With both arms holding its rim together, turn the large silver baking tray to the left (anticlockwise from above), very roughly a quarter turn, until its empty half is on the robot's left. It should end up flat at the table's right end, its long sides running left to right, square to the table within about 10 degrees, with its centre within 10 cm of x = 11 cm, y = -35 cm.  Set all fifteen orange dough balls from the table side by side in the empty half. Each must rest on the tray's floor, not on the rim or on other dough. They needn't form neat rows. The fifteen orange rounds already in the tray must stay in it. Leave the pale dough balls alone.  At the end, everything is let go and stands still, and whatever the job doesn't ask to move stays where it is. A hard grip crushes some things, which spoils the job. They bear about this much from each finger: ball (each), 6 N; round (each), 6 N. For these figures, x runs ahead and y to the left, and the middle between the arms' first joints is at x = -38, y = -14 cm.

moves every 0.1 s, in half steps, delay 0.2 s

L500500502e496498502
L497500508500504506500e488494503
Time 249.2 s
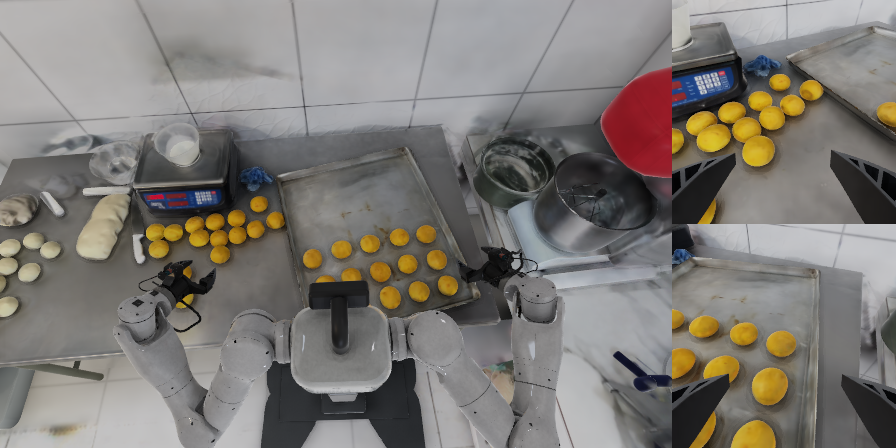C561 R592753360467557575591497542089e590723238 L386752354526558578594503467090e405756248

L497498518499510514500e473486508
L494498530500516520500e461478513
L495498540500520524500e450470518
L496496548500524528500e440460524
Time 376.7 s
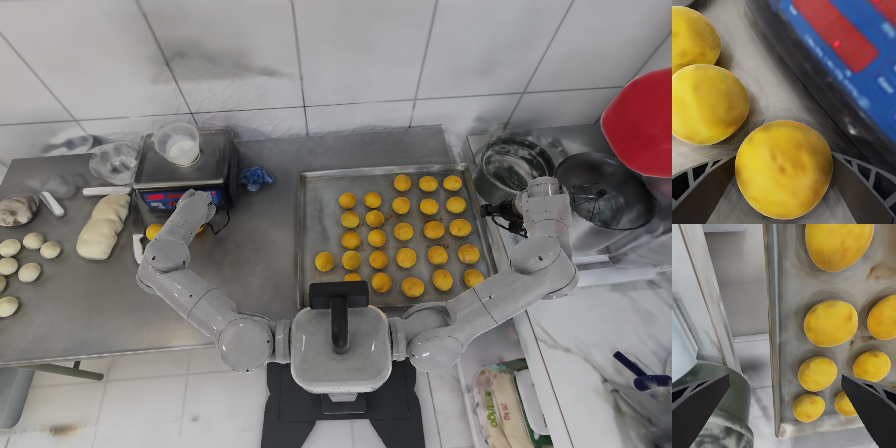C561 R625768407485593533401485496089e600677320 L350797415460588524550500586081e384698332

hold
L500500500500500500489
L500500500500500500489
L500500500500500500494
Le494508494
Le494508494
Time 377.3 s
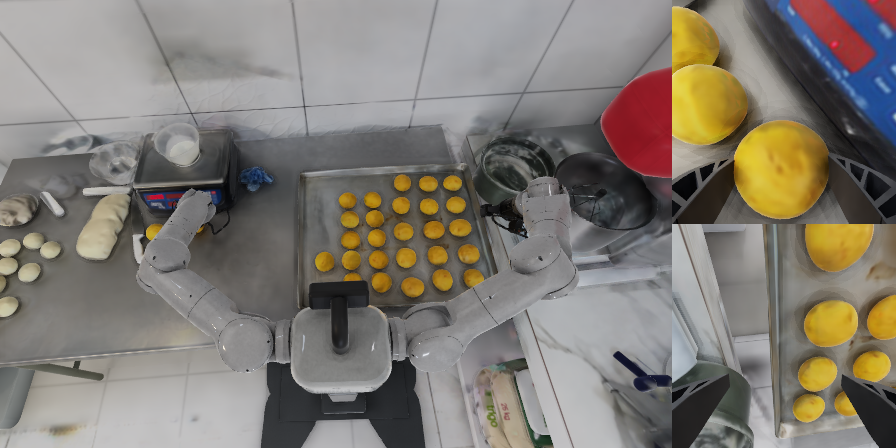C561 R625768407485593533401485496089e600677320 L350797415460588524551500586073e384698332

hold
hold
hold
L498474498
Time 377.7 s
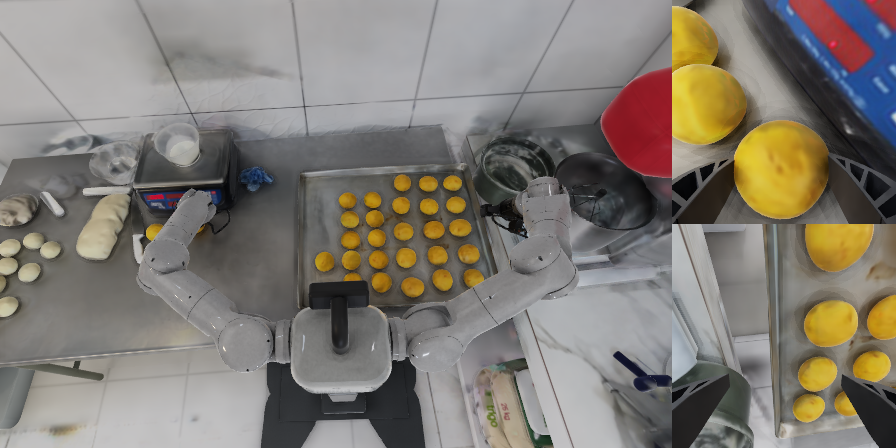C561 R625768407485593533401485496089e600677320 L350797415460588524550500586073e384698331

L500448500
L510424507
L522416504
L516446505e486496475
L505478508e489510487
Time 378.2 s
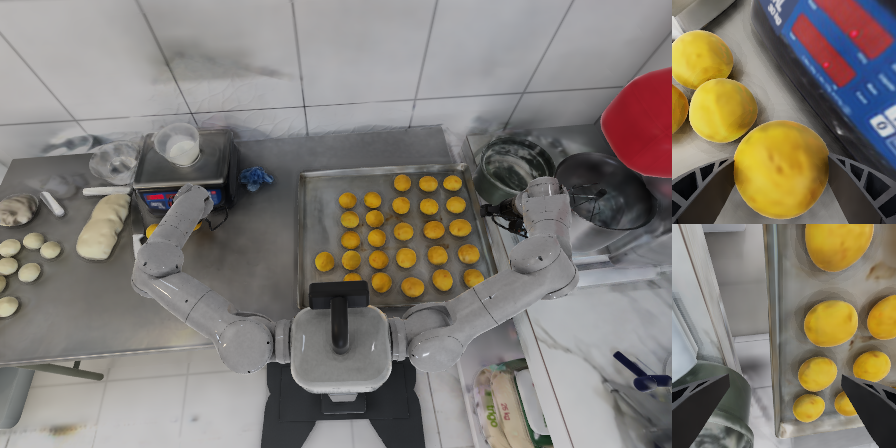C561 R625768407485593533401485496089e600677320 L351787414459589522550501587073e382695328

hold
hold
hold
hold
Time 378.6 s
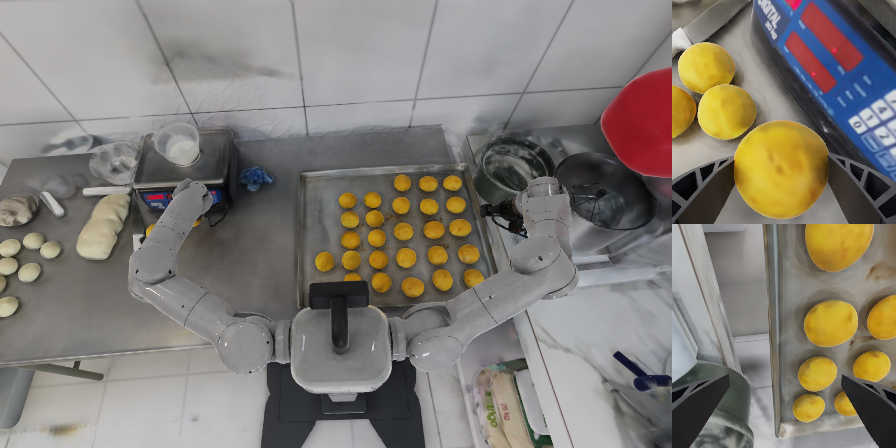C561 R625768407485593533401485496089e600677320 L352783415460588524550500586073e381695326

hold
L517496513502508502500e502498502
L566488549506532504500e511490513
L642480589510562507500e522478526
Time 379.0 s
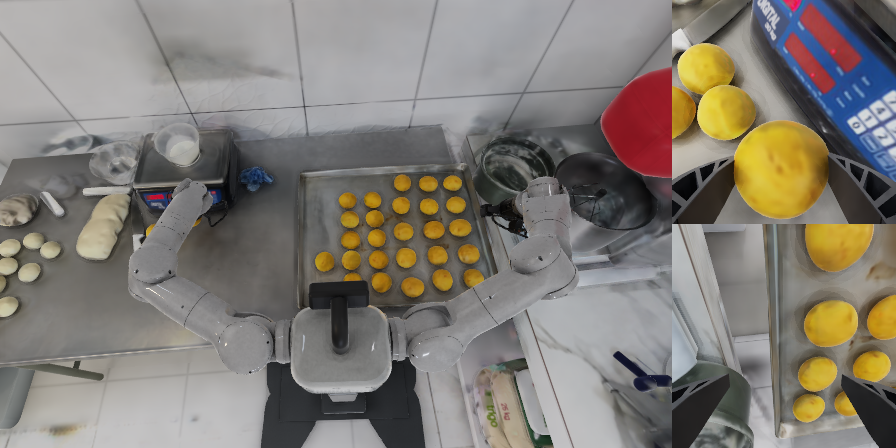C561 R625768407485593533401485496089e600677320 L353783415460588524551500586073e381694326

L719474603513586509500e535466537
L785476584511606509500e545460542
L828484535508618507500e553454544
L841498472502622506500e559452541
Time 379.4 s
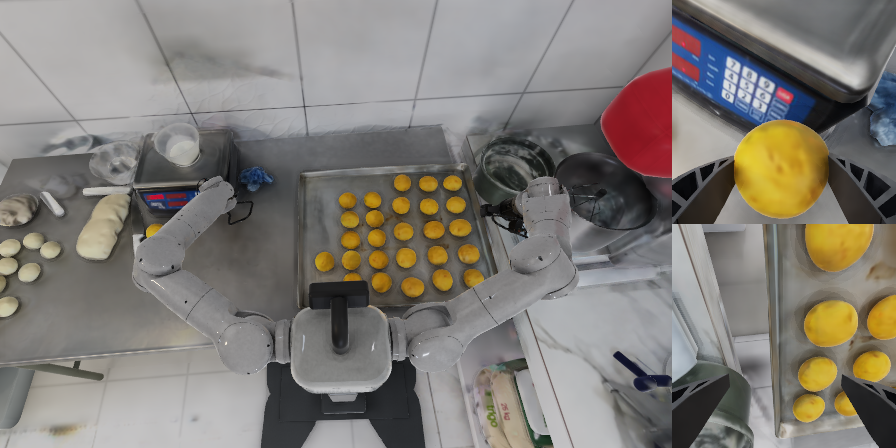C561 R625768407485593533401485496089e600677320 L386779432473584548586498551073e386690331

L818514404493620508500e561452537
L772526354487610507500e558456528
L703530337485594507500e552462522
L633528354485572507500e541470515
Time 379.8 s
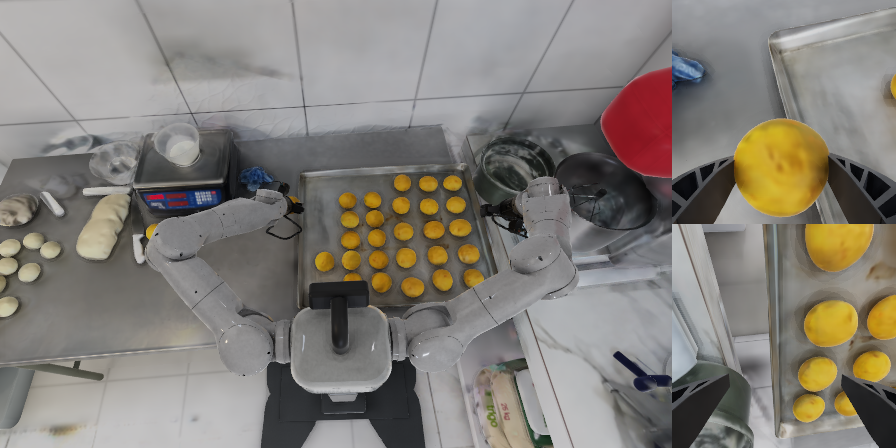C561 R625768407485593533401485496089e600677320 L452780422517584552595501467073e396681338

L567518407492542505500e525480508
L525506462498516502500e512492503
L506500494
hold
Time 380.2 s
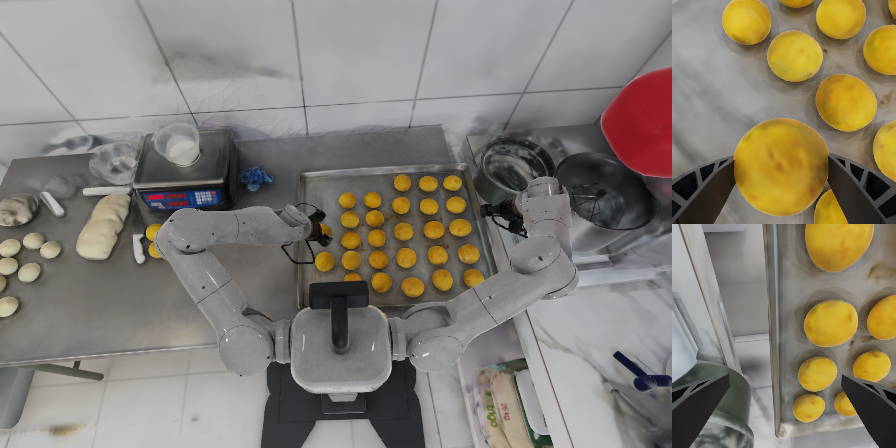C561 R625768407485593533401485496089e600677320 L477785397533588534572499430073e403676341

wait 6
L500512500
L500524500
L498534496
L500530496
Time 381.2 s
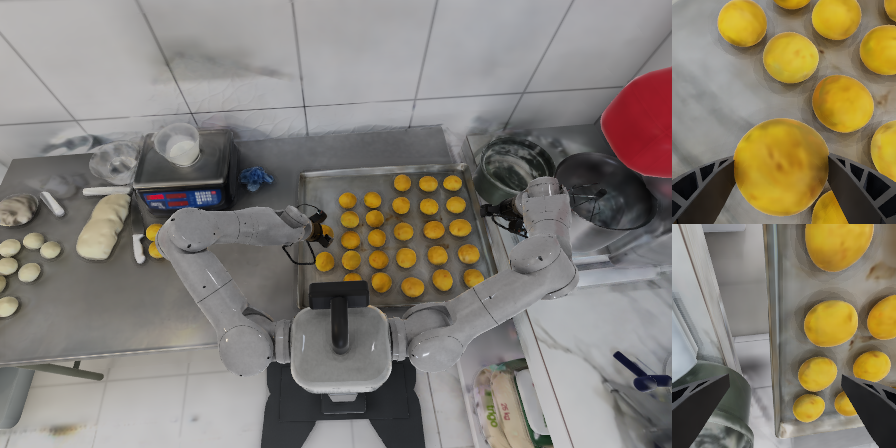C561 R625768407485593533401485496089e600677320 L477786398534588534571500430073e404677342

L500530498
L498532498
L498528496
L498522496
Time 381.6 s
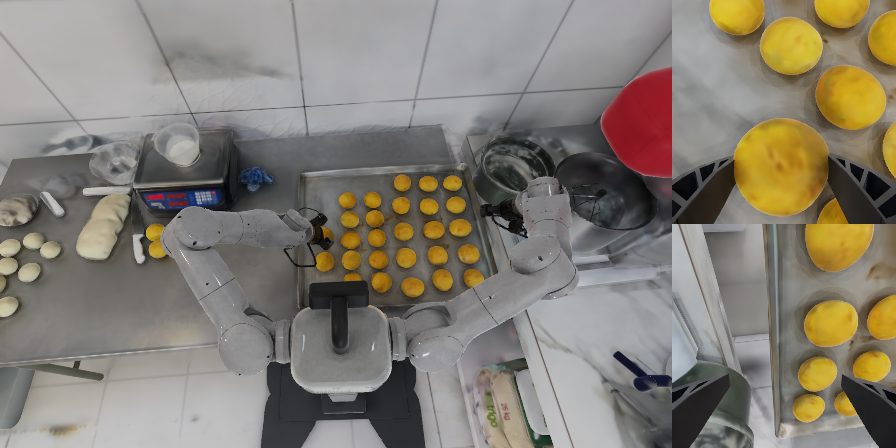C561 R625768407485593533401485496089e600677320 L478792398534588534571500430073e405680344

L498518498
L498514498500500502510
L498508498500500502510
L500478498498500500506
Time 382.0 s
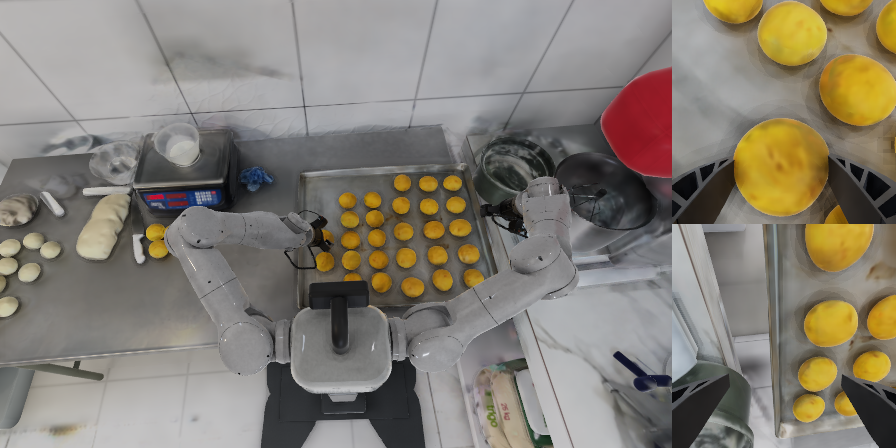C561 R625768407485593533401485496089e600677320 L477795398533588534571500430074e406681345

L498450498
L490434501
L480434500
L484460501
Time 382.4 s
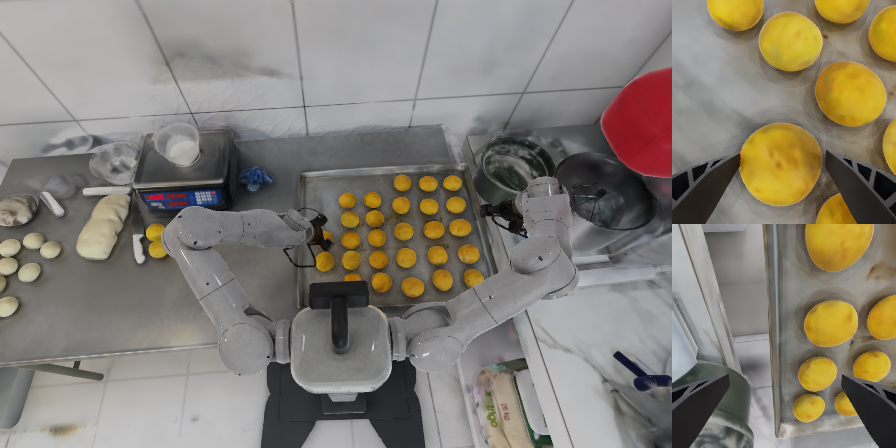C561 R625768407485593533401485496089e600677320 L477790397533588533571500430082e405679343

L494486502
L496502496
L496502496
L496502496
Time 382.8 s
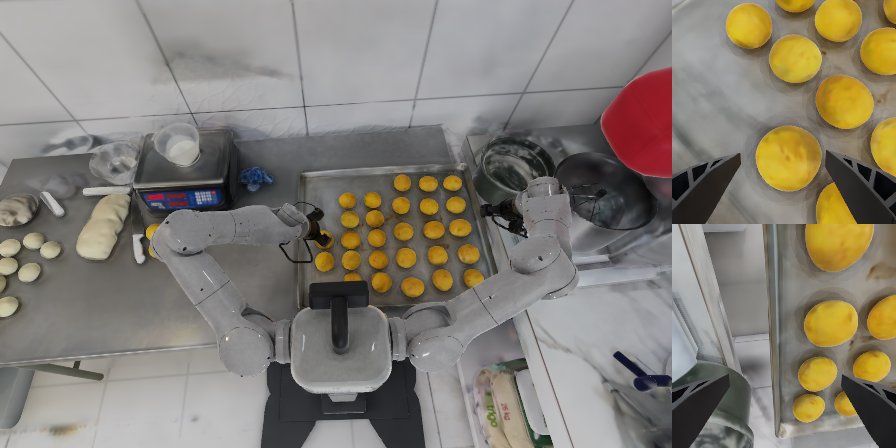C561 R625768407485593533401485496089e600677320 L475783398533588534571500430082e402675339

L498502496
L498502496
hold
L487500509500498500500e496502498
L457500535500490500500e488504493
L411498569502478502500e477508486
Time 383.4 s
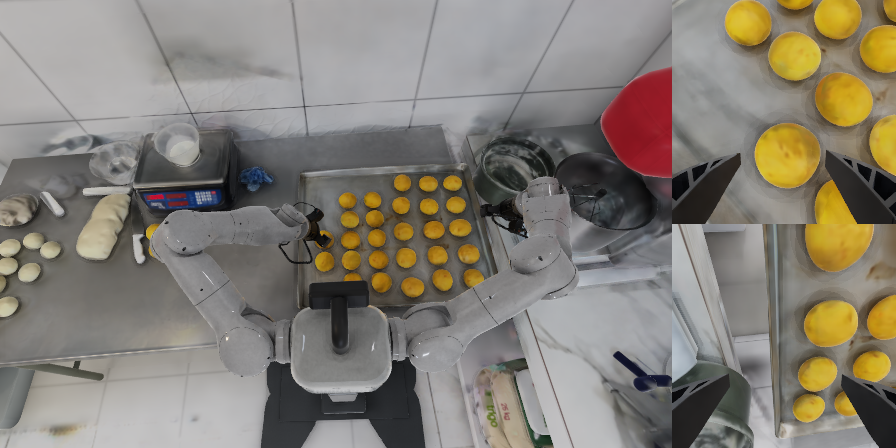C561 R625768407485593533401485496089e600677320 L474783397533588533571499430082e401675338

L359496592502466502500e466512477
L312494600500458502500e456516469
L266496593498452504500e451520464
L230498572498446502500e447524458
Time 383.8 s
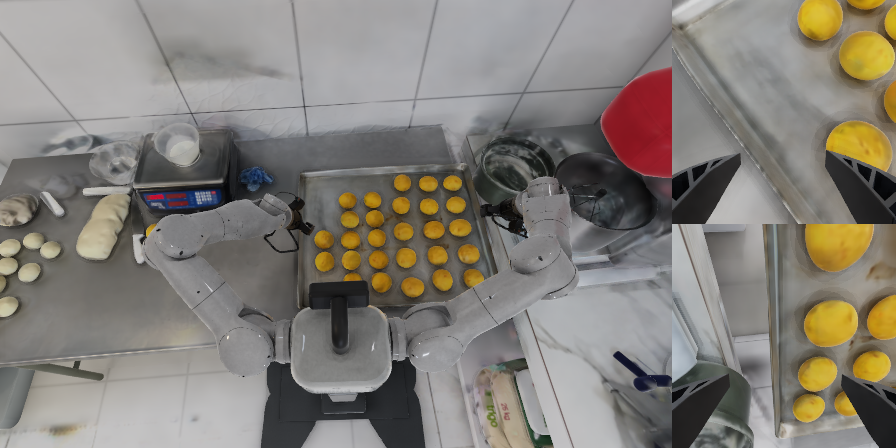C561 R625768407485593533401485496089e600677320 L448783413524589539585500447082e395677334

L204500536496442502500e445528452
L192502495494440502500e448530450
L198504457494442502500e452532448
L215508424494444502500e456534449
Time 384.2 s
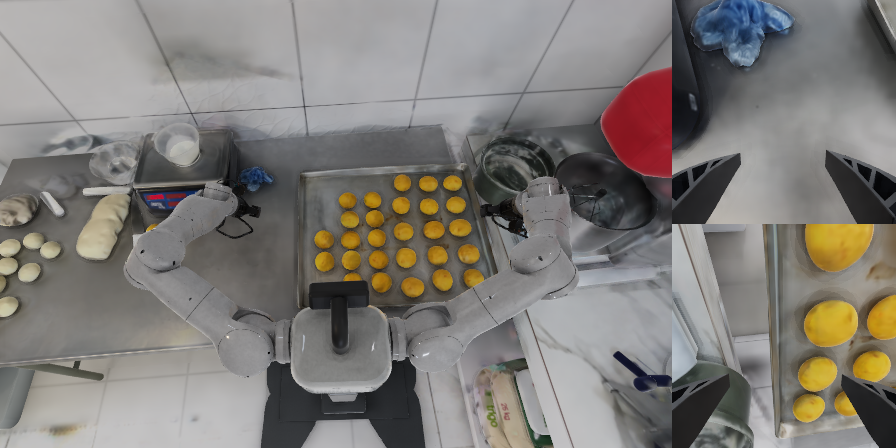C561 R625768407485593533401485496089e600677320 L398783422510591541598499478082e386682327

L247508401494448500500e463534453
L286508390492454499500e469530458
L331506395494462500500e477526464
L380506415496472500500e484520473
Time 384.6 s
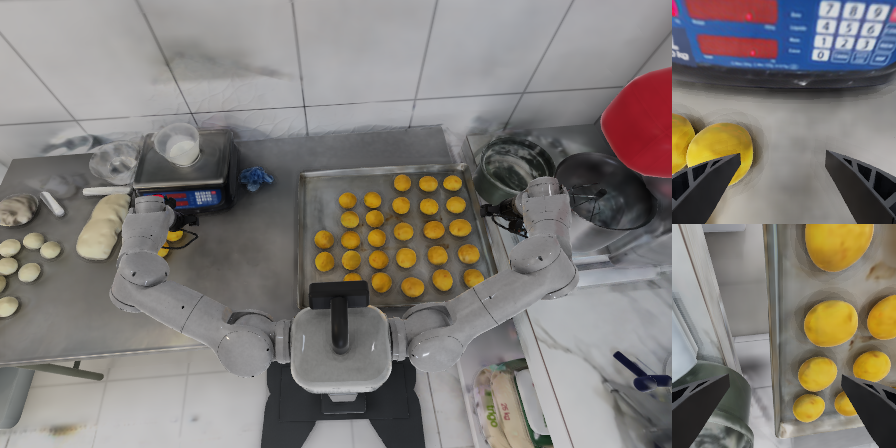C561 R625768407485593533401485496089e600677320 L343784406495593537599499516082e378688318

L430502445496482502500e489512481
L473500480498492502500e497504492
L494498498
hold
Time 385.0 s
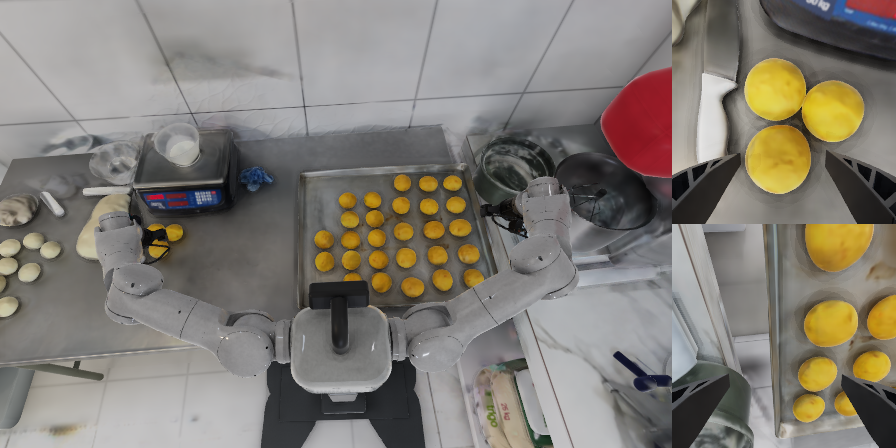C561 R625768407485593533401485496089e600677320 L322785391489594532594500533082e375692313

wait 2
L500514500e500506504
L500548500e501520516
L498576496e502534524
L499570490e502530520
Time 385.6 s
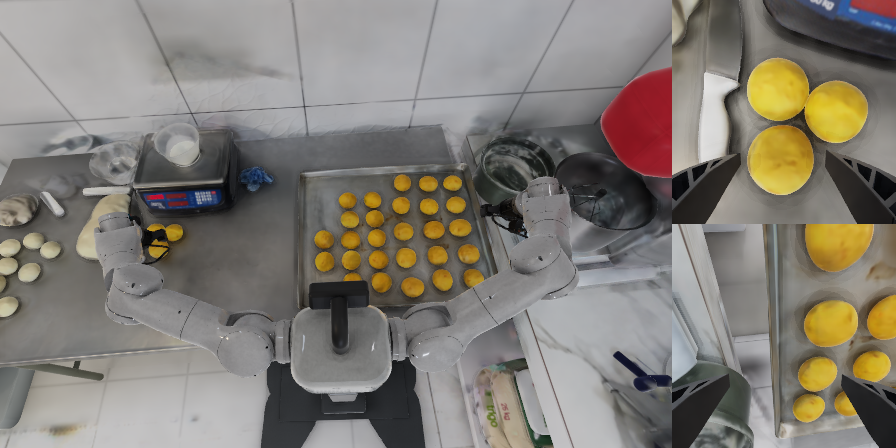C561 R625768407485593533401485496089e600677320 L322787391489594533594500534082e375693313

L501536492e501514510
L502510498
hold
hold
